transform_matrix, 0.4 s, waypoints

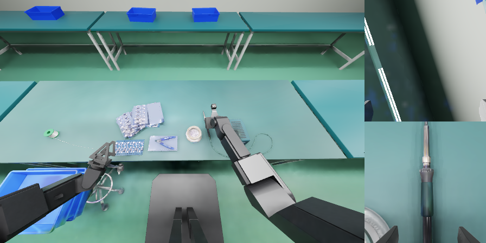R 566 -162 93, 50 4 -87, 9 -100 0, 50. L 383 369 199, 89 -35 28, 39 31 -87, 89. Base. Camera 220 26 702, 50 -1 -87, 0 -100 1
right matrix: 0.863 0.093 0.497 0.566 0.082 -0.996 0.043 -0.162 0.499 0.003 -0.867 0.093; gripper: 0.050
left matrix: -0.215 0.393 0.894 0.383 -0.885 0.308 -0.349 0.369 -0.413 -0.866 0.282 0.199; gripper: 0.089
base: 0.000 0.000 0.000

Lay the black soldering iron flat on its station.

right matrix: 0.861 0.098 0.499 0.582 0.085 -0.995 0.048 -0.163 0.501 0.002 -0.865 0.043; gripper: 0.049
left matrix: -0.213 0.393 0.895 0.383 -0.886 0.308 -0.347 0.369 -0.412 -0.867 0.282 0.199; gripper: 0.090
